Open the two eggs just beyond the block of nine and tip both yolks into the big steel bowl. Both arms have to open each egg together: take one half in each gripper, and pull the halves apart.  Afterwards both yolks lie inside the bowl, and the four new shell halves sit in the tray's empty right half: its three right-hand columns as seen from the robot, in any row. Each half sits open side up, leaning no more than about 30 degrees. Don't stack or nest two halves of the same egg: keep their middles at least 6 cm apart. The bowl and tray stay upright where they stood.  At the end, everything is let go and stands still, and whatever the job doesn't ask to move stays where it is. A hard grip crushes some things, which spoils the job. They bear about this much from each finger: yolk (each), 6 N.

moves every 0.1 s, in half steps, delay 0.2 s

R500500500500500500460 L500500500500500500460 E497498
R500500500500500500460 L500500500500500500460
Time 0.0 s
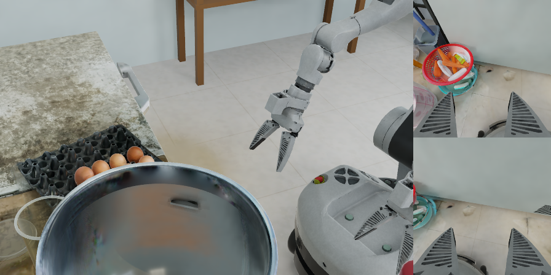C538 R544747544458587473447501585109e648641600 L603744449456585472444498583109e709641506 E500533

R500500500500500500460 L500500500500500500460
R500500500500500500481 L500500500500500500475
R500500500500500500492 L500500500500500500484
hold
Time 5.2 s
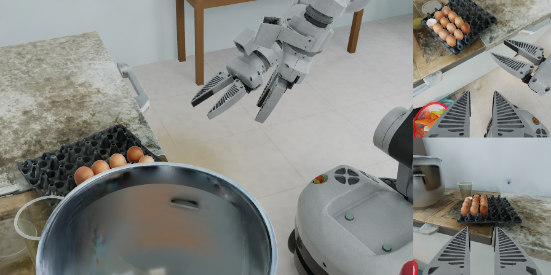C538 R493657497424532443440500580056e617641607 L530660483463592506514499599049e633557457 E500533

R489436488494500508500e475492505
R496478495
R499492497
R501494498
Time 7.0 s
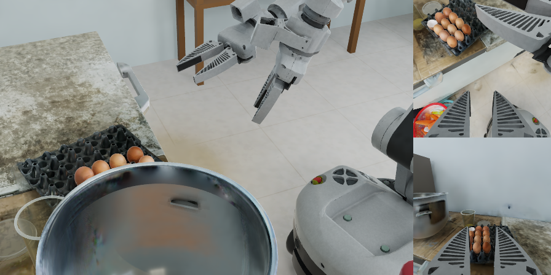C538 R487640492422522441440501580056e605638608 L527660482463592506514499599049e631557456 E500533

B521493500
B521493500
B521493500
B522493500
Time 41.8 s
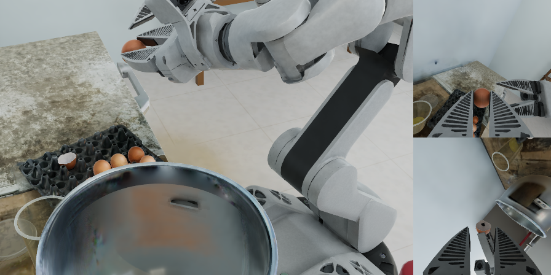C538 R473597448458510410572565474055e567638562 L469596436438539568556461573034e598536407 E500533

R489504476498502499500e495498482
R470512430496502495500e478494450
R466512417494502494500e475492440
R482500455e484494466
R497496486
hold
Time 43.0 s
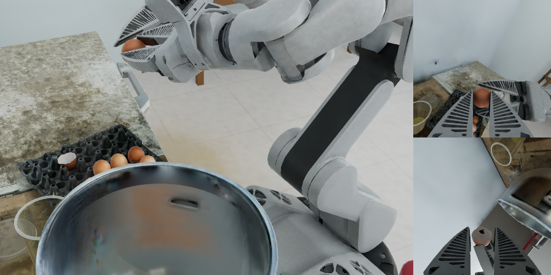C538 R468599436457509410573562472050e564637556 L469596436438539568556461573034e598536407 E500533

R500502500500500500495
R500502500500500500495
R500502500500500500495
R502502501500500500495
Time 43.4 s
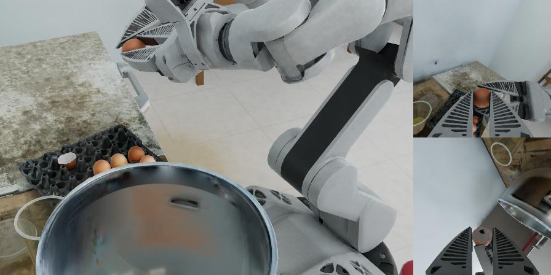C538 R468599436457509410573562471042e564637556 L469596436438539568556461573034e598536407 E500533

R502502501501500498495
R502502501501500498495
R500500500500500500495
R500500500500500500508
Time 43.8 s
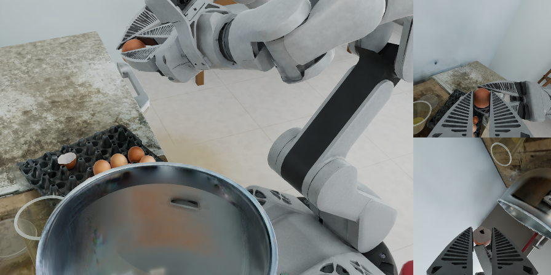C538 R468599436457509410573562471040e564637556 L469596436438539568556461573034e598536407 E500533

hold
hold
hold
L502500501500500500540
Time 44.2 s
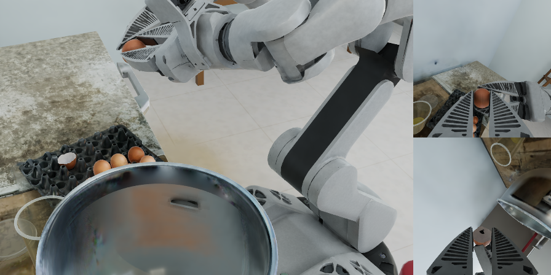C538 R468599436457509410573562471041e564637556 L469596436438539568556461573033e598536407 E500533

L503500502500500500540
L504500501500500500534
L501500498500500500516
L501500498500500500507
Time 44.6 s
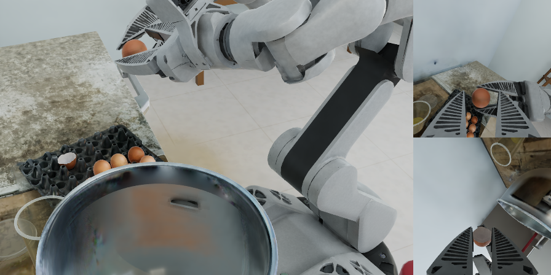C538 R468599436457509410573562471041e564637556 L470596436438538569556461573077e598536407 E500533

L500502500
hold
R499506502503500502500e498502503
R495522504511500512500e490506515
R490542508522502524500e482514531
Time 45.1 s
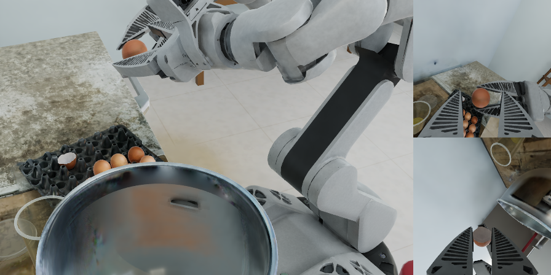C538 R468601436457511410572563473041e563638558 L470596436438538569557461573083e599536407 E500533

R489560509532502538500e471518548
R487574513542500549500e462520561
R481588521551496558500e453518572
R480600530558494565500e446514582
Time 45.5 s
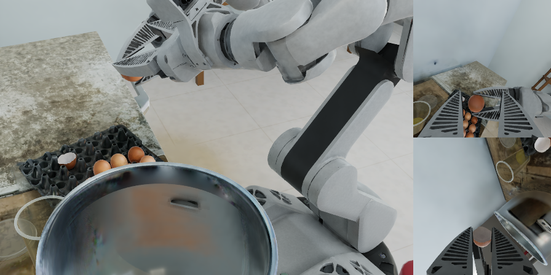C538 R465613439452519415556582487041e558640566 L470595436438538569557461573083e599536407 E500533

R478610536565492569500e440508590
R475616546568488571500e435500594
R467618557571484574500e433490597
R462620568576482574500e432480596
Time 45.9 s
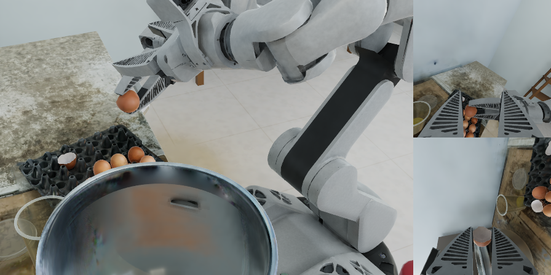C538 R458637449442531425504594535041e546641585 L470595436438538569557461573083e599536407 E500533

R458616578575482571500e432472592
R450608587573482567500e435464587
R445594591572482562500e439458577
R445580591566482556500e446456567
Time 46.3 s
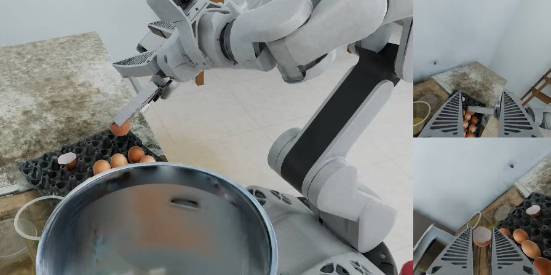C538 R448658466432536436459555573041e534636602 L470595436438538569557461573083e599536407 E500533

R444566588559486549500e455458557
R452552576549488538500e463462545
R461536558537492527500e472470532
R476520537522494517500e483482518
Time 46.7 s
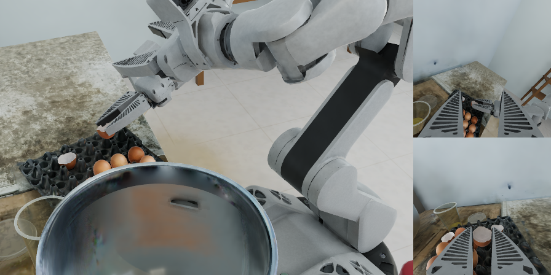C538 R439669481427536442443513581041e526630612 L470596436438538569557461573083e599536407 E500533

R489510517510498507500e493492507
R497508505
R501508503
R499506502
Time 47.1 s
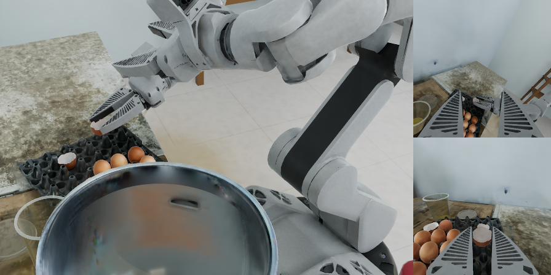C538 R436671485425535444441502580041e523627615 L470596436438538569557461573083e599536407 E500533

R499506502
R499506502
hold
hold
